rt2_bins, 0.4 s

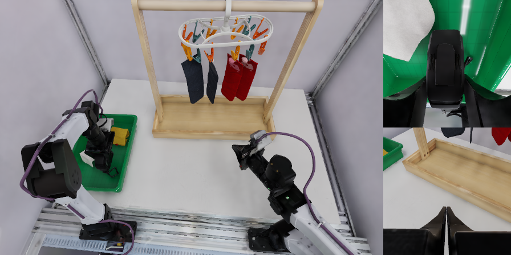R 268 -140 217, 82 56 -11, 56 -83 -3, 0. L 265 382 85, 3 2 -100, 1 -100 -2, 44. Camera -107 -13 889, 56 4 -83, 6 -100 -1

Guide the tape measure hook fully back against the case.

0 128 128 128 128 128 128 255 129 128 129 128 127 128 255
